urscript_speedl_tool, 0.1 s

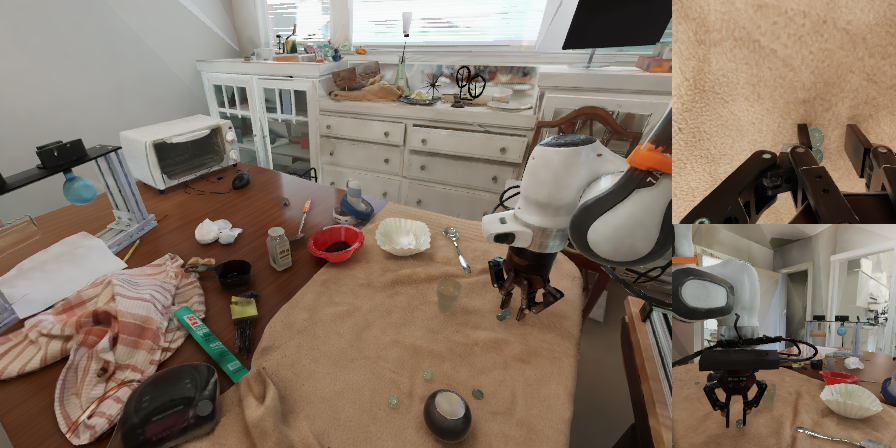R 341 498 467, 1 100 -1, 51 -1 -86, 32. Camera 529, -2 52 85, 100 3 0

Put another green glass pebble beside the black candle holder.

speedl(in_tool([0.000, 0.000, 0.000, 0.00, 0.00, 0.00]), a=5)
rq_move(161)
